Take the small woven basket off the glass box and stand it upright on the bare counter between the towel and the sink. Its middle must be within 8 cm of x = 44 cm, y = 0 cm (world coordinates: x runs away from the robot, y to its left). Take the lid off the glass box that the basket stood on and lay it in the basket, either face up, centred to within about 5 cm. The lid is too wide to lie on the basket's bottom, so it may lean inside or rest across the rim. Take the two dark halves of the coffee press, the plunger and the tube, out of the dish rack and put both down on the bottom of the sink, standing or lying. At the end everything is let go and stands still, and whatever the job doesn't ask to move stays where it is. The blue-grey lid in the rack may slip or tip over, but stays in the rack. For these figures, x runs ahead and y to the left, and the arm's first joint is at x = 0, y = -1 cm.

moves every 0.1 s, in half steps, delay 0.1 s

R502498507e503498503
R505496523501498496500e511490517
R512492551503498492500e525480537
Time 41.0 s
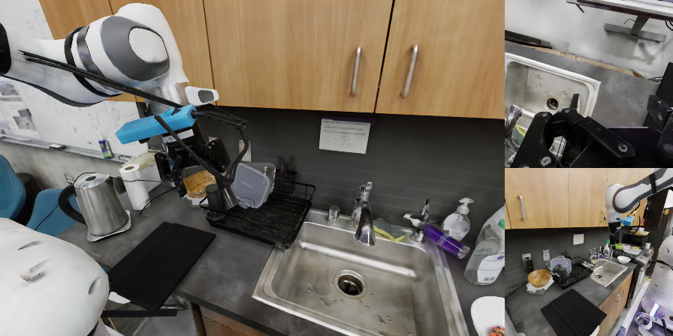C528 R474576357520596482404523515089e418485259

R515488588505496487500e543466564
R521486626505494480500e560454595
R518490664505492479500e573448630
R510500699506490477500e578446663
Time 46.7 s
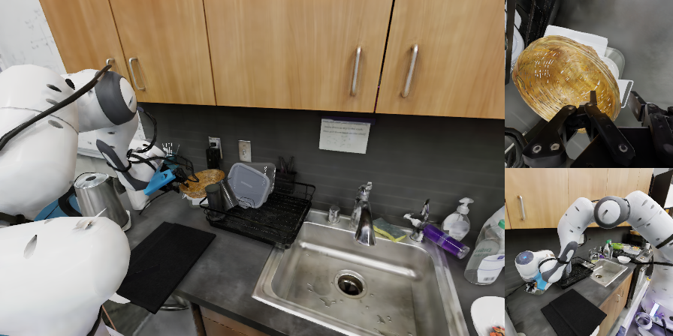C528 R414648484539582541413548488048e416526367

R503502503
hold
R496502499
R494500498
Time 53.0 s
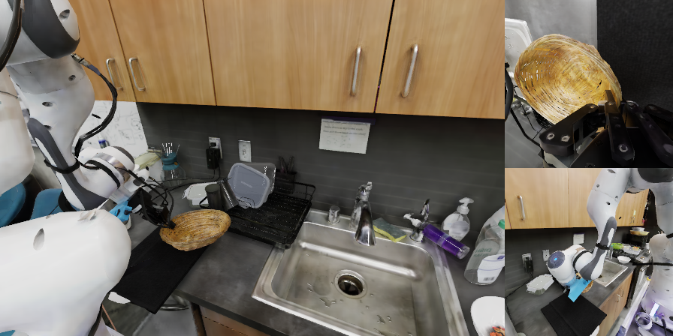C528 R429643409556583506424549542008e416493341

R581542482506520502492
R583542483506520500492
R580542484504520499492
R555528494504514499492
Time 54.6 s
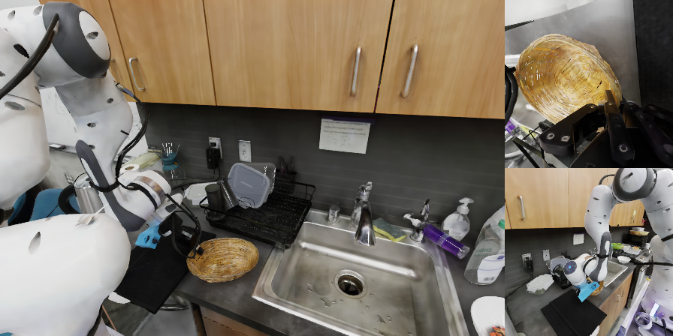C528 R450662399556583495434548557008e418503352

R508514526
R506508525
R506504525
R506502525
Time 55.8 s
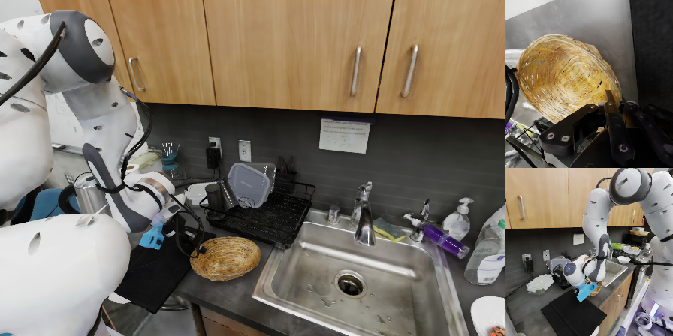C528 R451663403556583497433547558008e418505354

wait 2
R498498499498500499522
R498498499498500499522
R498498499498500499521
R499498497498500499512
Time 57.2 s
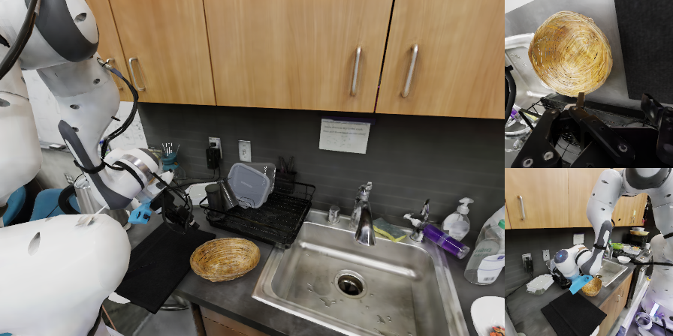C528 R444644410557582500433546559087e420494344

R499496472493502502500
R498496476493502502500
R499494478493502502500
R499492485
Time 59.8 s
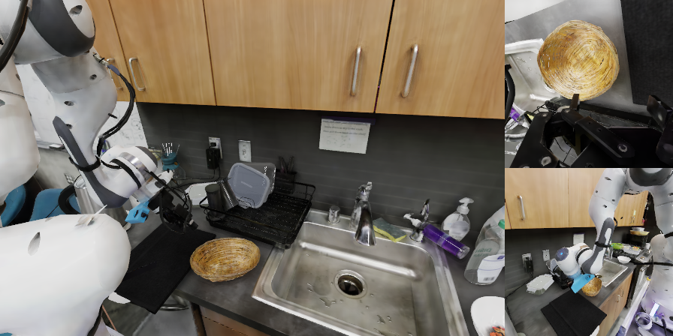C528 R443643407556583496434547558089e421493342

R478516537502514511500e498518523
R471522551502520518500e499526534
R464530566503524522500e502536543
R459536581505528527500e503544552
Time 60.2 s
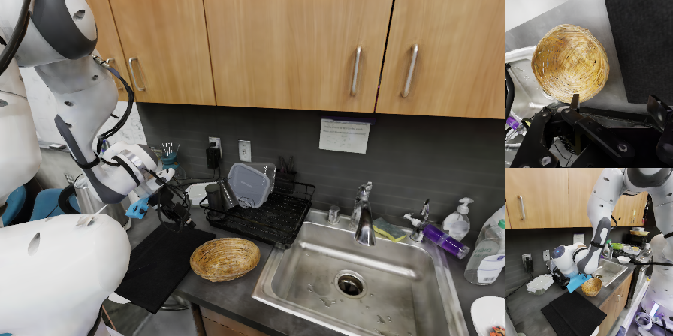C528 R439644412548587491437541566089e421496345

R452542593508530532500e505550559
R447546607509532535500e506558561
R442548617512534538500e509564565
R438548627513536541500e512568568
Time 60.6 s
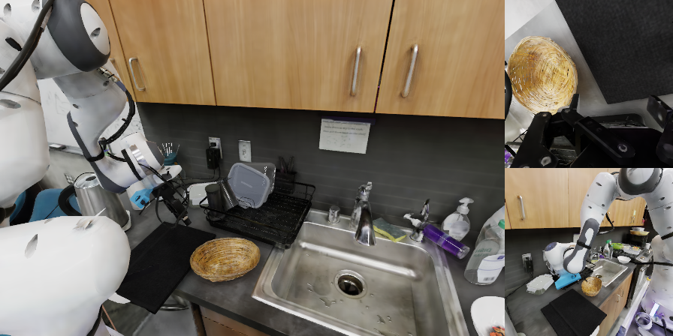C528 R432648423532594488443530577089e421501351

R437546635514536543500e515574567
R439542642518536545500e517576565
R442538647520536545500e520578562
R447532649520536545500e522580559
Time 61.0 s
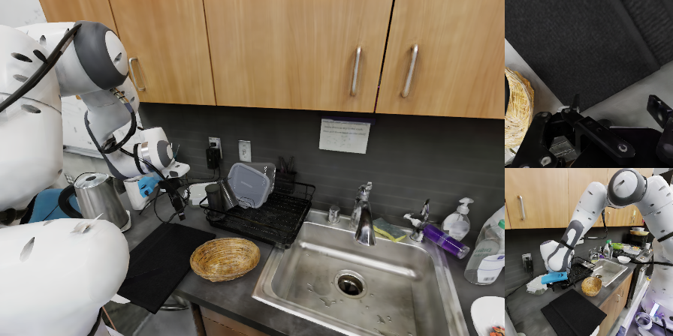C528 R422652441507599491455512589089e423509358

R452526648522536546500e523580555
R459520645523536544500e524580551
R468516639524534540500e524578545
R477512632523532538500e524574540
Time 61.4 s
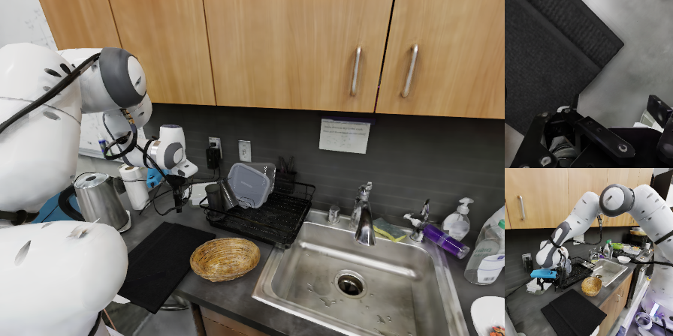C528 R414654461480598503474492596089e426519365

R483510621520530533500e523570536
R489506609520528528500e521564531
R494504595517524523500e519556526
R498504578515518518500e514548520
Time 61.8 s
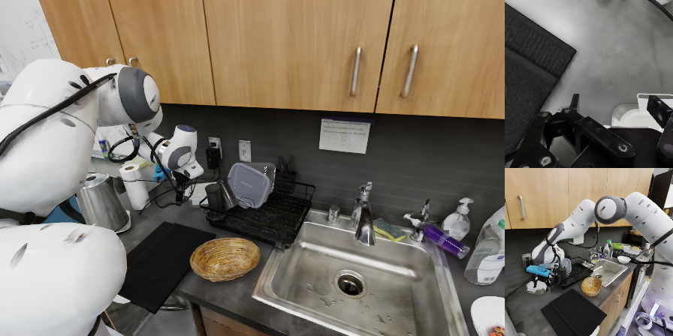C528 R411654474467593513489482598089e429525369

R502504560512512513500e509538516
R504506542508508507500e507528511
R505506529508506503500
R505504523506504500500
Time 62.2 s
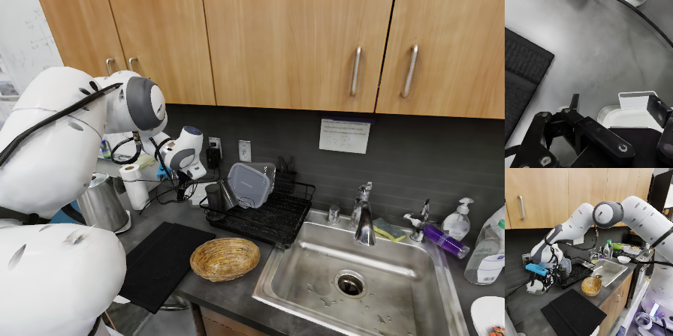C528 R411654478464592517493480598089e430528370

R504504518
R507502517
R507504517
R506504513
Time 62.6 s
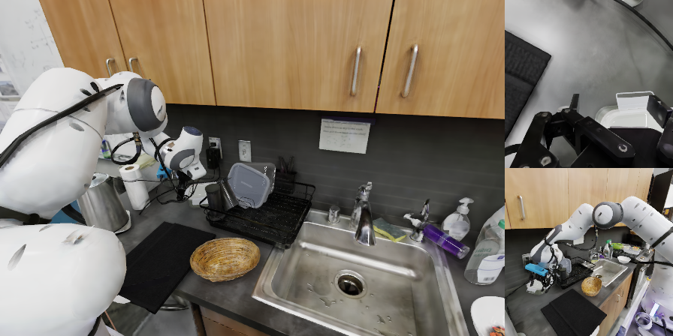C528 R411654479464591519494478597089e430529370

R505504510
R502502505
hold
hold
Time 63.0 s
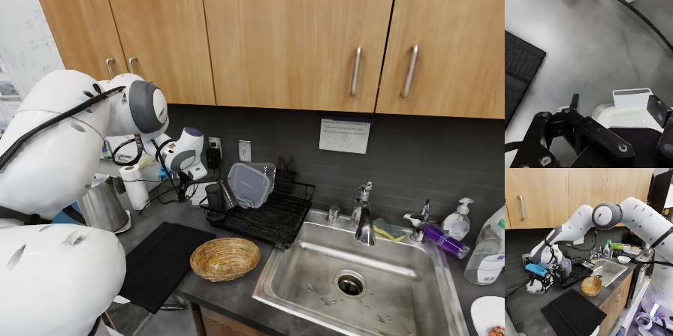C528 R412655480464591520495477597089e430530371

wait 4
R481520510
R463540521
R449556531
R454554547
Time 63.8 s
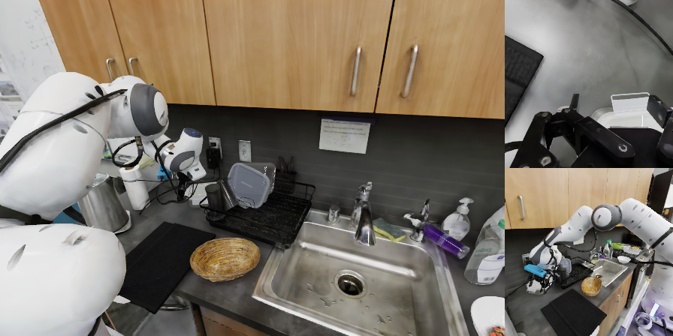C528 R408658482463591520494477597089e429534372

R463542557
R478526551
R492516546495502496500
R502512541493502495500
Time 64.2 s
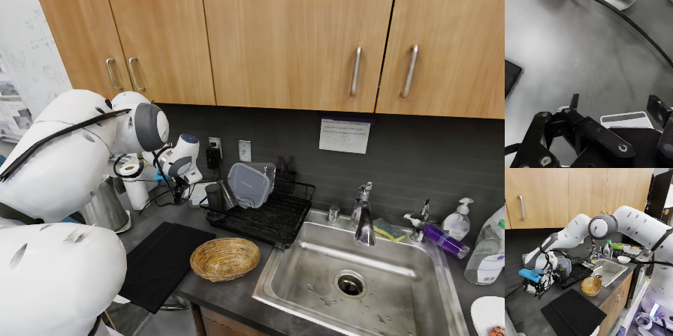C528 R403662489461590522495474597089e427543374

R506508530494502494500
R512512519494502494500
R516516510492500493500
R520518505492500493500
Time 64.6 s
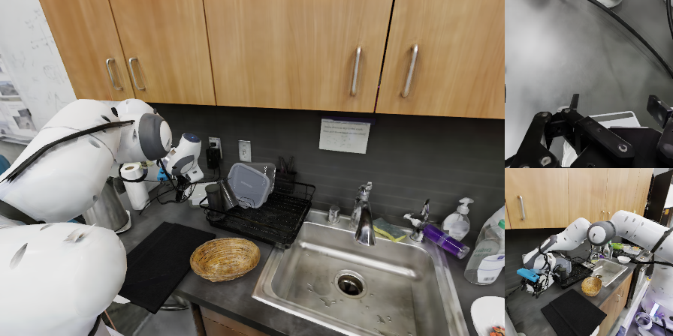C528 R404663493461589522495474596089e427548375

R520516503492500493500
R521514501492502493500
R522514499492502493500
R522514497492502493500
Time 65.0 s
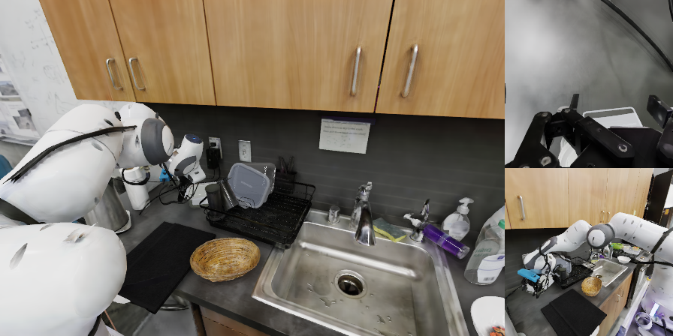C528 R406665494461590522495474596089e428551375

R518510496492500493500
R514508496492500493500
R510506495493500495500
R508504494493500495500
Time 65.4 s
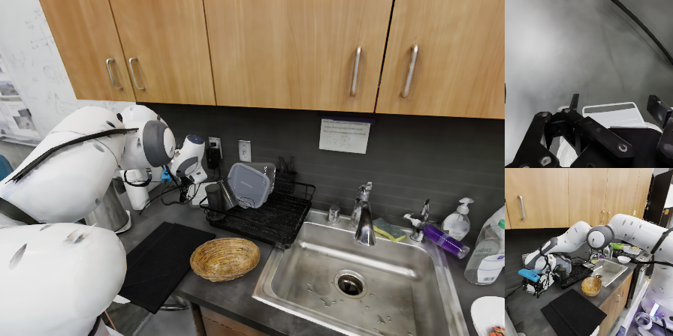C528 R407665494462590522495474596089e428552375

R508504494491500495500
R506504494493500495500
R506504496493502495500
R505504498495502496500
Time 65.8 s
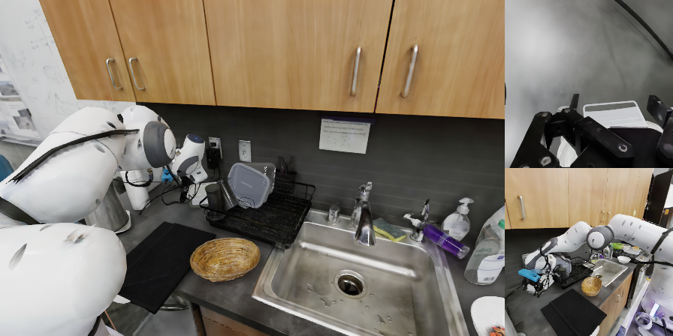C528 R408666494463591520495477597089e429553375

R503502497
hold
hold
hold
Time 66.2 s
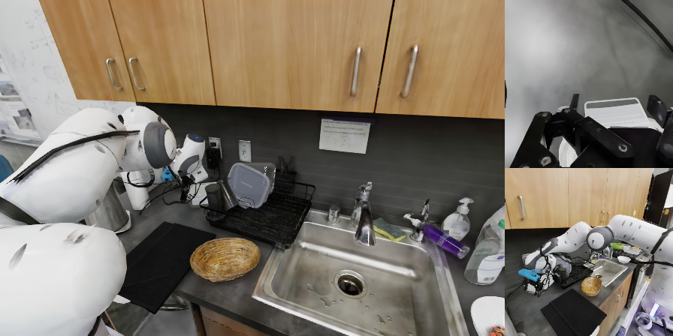C528 R408666493463591519495478597089e428553375

hold
hold
hold
hold
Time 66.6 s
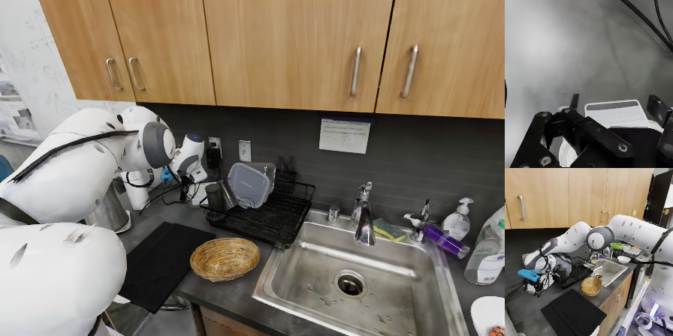C528 R408666493464591519495478597089e428553375

hold
hold
hold
hold
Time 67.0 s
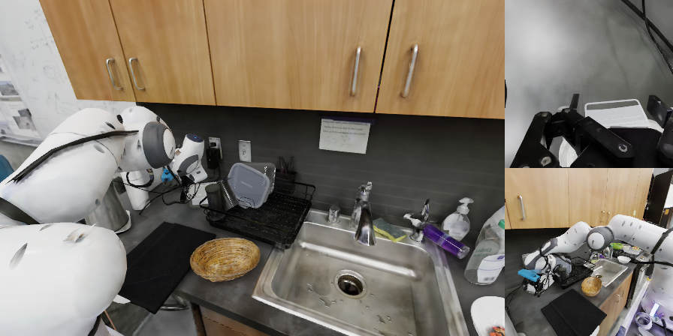C528 R408666493464591519495478597089e428553375

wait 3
R500500500502500501460
R500500500502500501460
R500500500502500501460
R500500500502500501460
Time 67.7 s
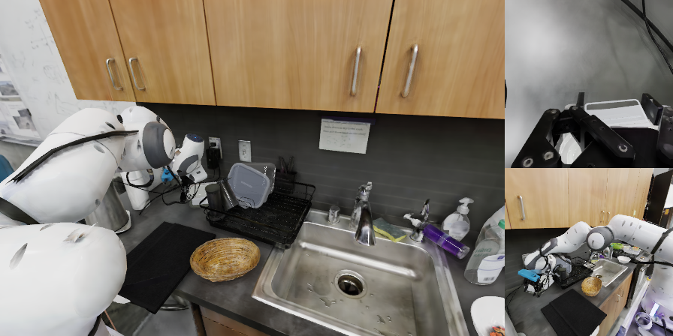C528 R408666493464591519495478597069e428553375

R500500500502500501460
R500500500502500501460
R500500500502500501460
hold
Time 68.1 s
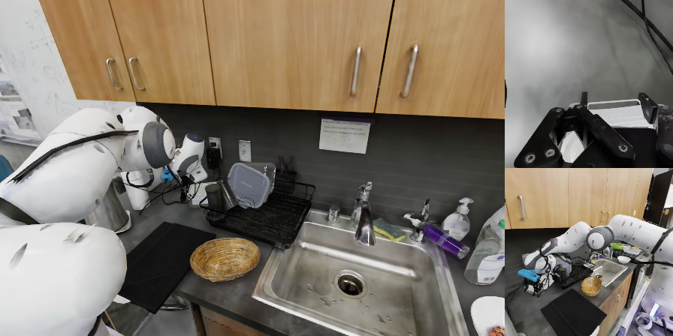C528 R408666494464591519495478597069e428553375

hold
hold
hold
hold
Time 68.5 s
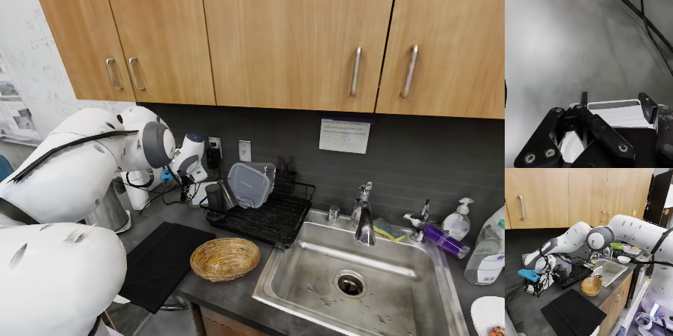C528 R408666494464591520495477597069e428553375

R497500497
R497500497
R497500497
R497486497
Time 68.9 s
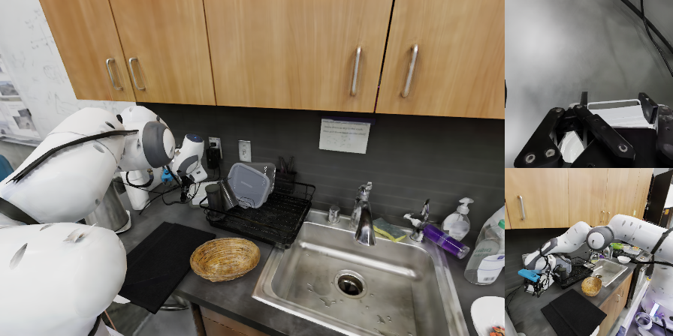C528 R408666494464591520495477597069e428552375

R499474497
R499472497
R500472500
R501476503
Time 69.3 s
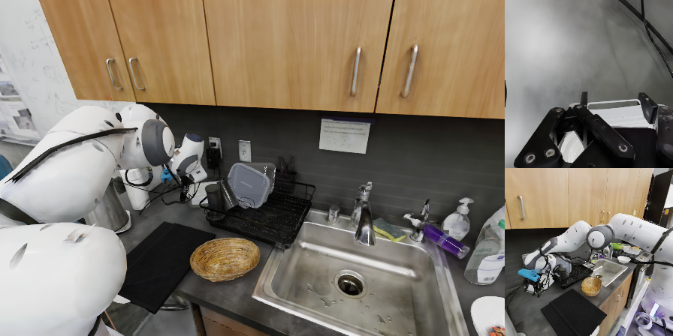C528 R408665493464591519495477597069e428551375

R501482503
R501486503
R501486503
R501488504
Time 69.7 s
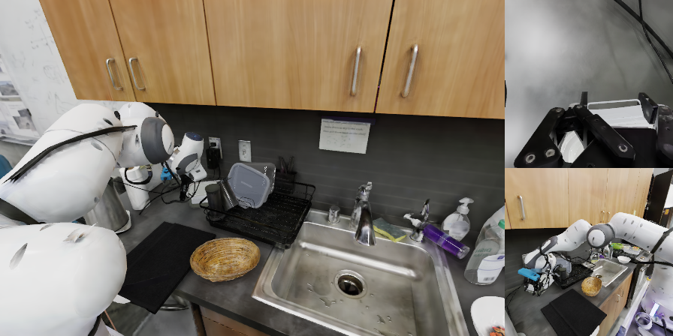C528 R408663493464591520495477597069e428550375

R501490503
R502494501
hold
hold
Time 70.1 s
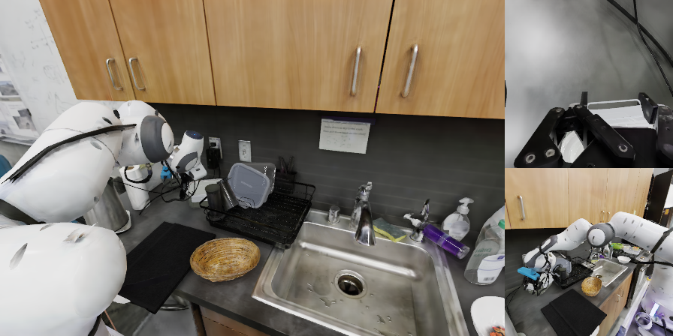C528 R408662494464591520495477597069e428549375

hold
hold
hold
hold
hold
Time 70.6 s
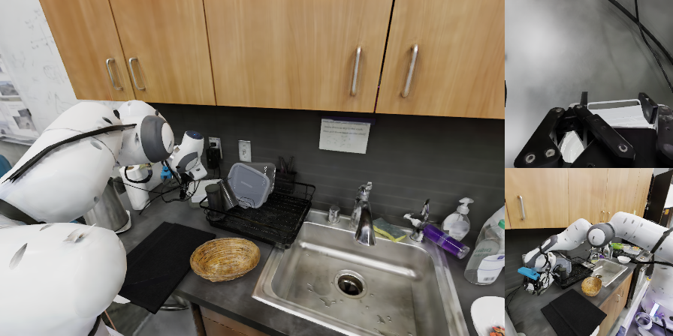C528 R408662493464591519495477597069e428549375

R482498498
R466498494
R447488481
R435480467
R434476447
R437476431
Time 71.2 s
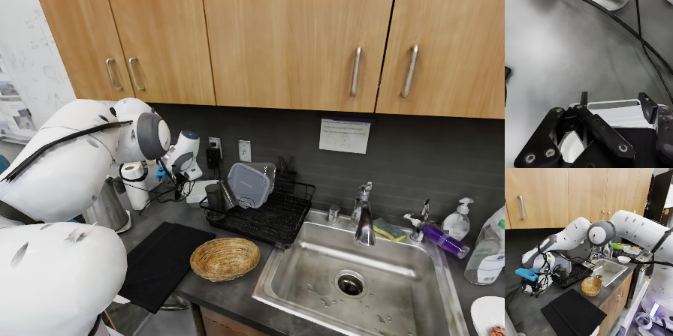C528 R400661490462591518494478597068e425545374

R446478419
R452482409
R457484404
R460484403
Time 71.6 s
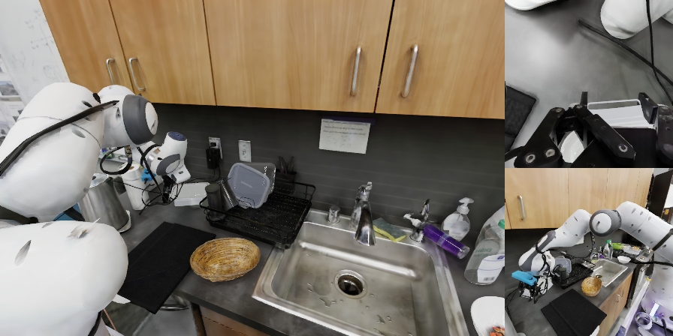C528 R389658478462591518495478597068e421533371

R460484403502502494490
R460484403502502494490
R459482407502502494490
R461482408504500495490
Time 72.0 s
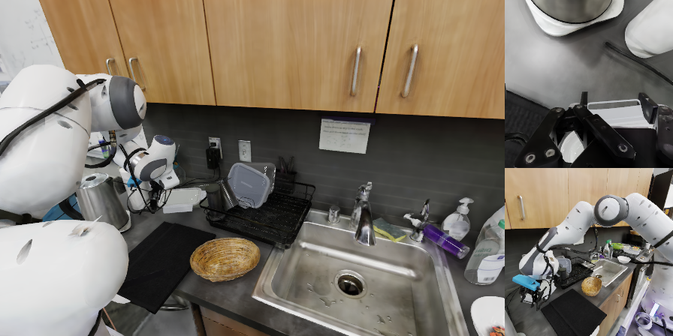C528 R382657464462591517495479598068e419523367

R462482408504500495490
R464482409504502495490
R474484406504502495490
R481484404506502496490
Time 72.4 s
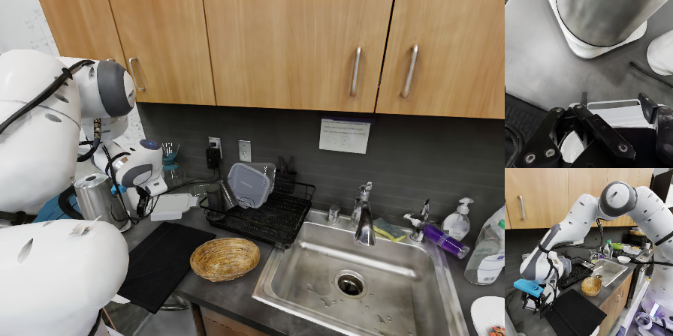C528 R376656452462591517495480598068e418517363

R487484404506502496490
R502482405506502496490
R516482408504500495490
R535482413504500495490
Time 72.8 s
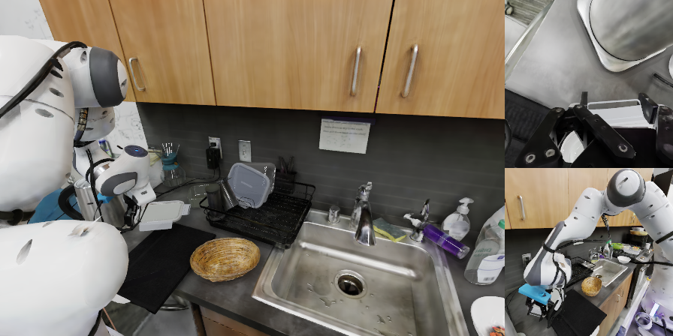C528 R373655437462591517495479598068e420510359

R549484416
R565486423
R575488431
R579488439
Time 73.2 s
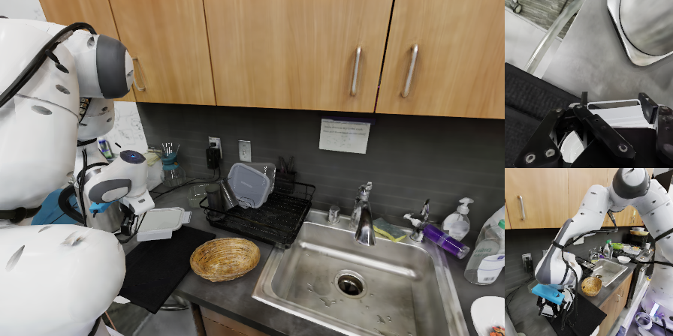C528 R380655424463591517494479598068e427506356

R584490447
R586490454
R587492459
R589494464
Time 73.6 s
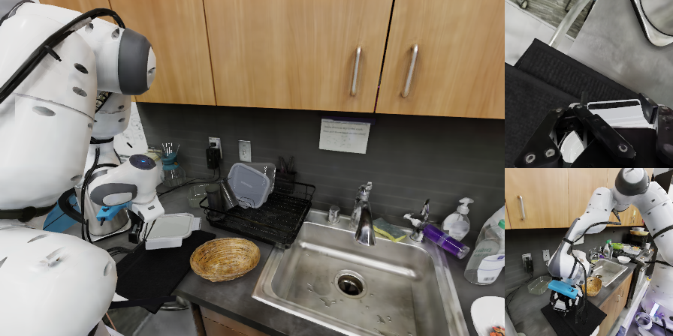C528 R392655415462591517494479598068e439503354

R589494464
R589494466
R589494466
R590494468
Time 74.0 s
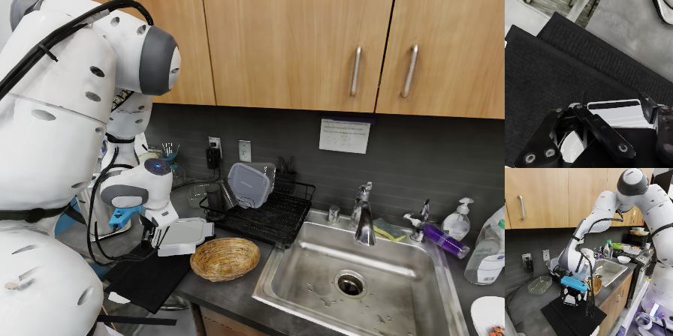C528 R405655408462591517494479598068e450502350

R590494468504502495490
R590492468504502495490
R590492468
R588492467
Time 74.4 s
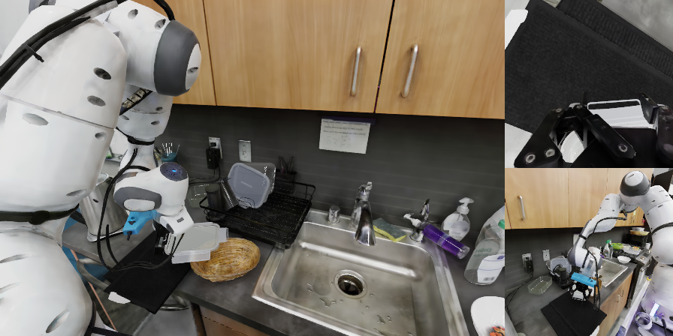C528 R419656401463591518494479598068e459501345

R588494467
R580496471
R572496477
R559496483
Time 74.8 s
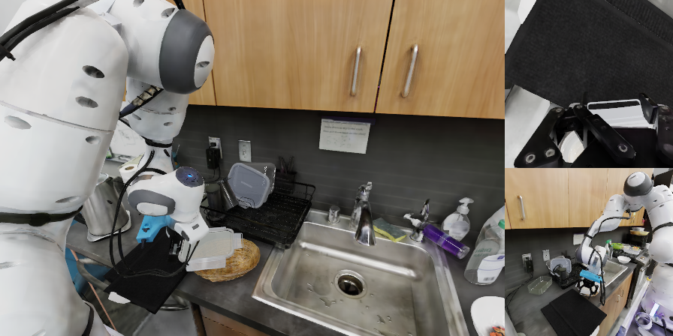C528 R431656394464591518495479598068e465499340

R543508492
R532516501
R521524505
R516528510
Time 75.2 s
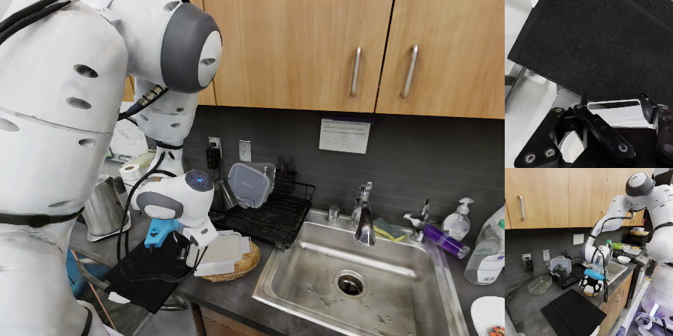C528 R436657391463591518494478597068e468500338

R516532510
R518534515
R519530519
R517530523
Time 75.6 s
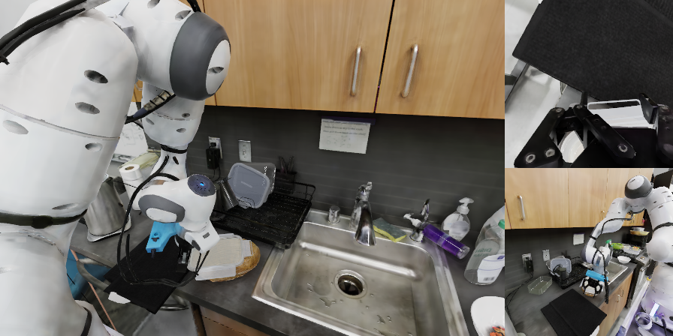C528 R436660389463591518494479597068e471502338

R515530524
R512526526
R512522526
R512516526
